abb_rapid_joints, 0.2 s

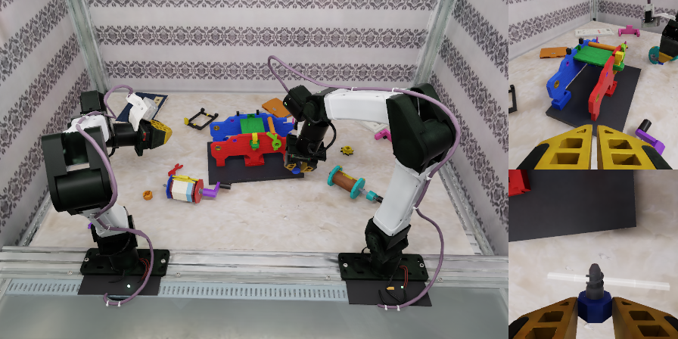R joints 36 87 61 -49 -4 38, 249 -111 91, 17 19 -97, -1 -98 -20, 22. L joints 17 64 38 -27 70 52, 267 225 188, 49 -82 -29, -86 -51 0, 0. Camera -534 -14 820, 73 2 -69, 2 -100 0
T_ROB_R: MoveAbsJ [36.2,87.4,61.3,-49.4,-3.8,37.6], vmax, fine, tool0;
T_ROB_R: g_MoveTo 21.7;
T_ROB_L: MoveAbsJ [17.2,64.0,38.0,-27.2,69.6,51.9], vmax, fine, tool0;
T_ROB_L: g_MoveTo 0.0;

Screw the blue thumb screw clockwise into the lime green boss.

T_ROB_R: MoveAbsJ [37.3,92.4,67.4,-46.9,-6.0,33.2], vmax, fine, tool0;
T_ROB_R: g_MoveTo 0.0;
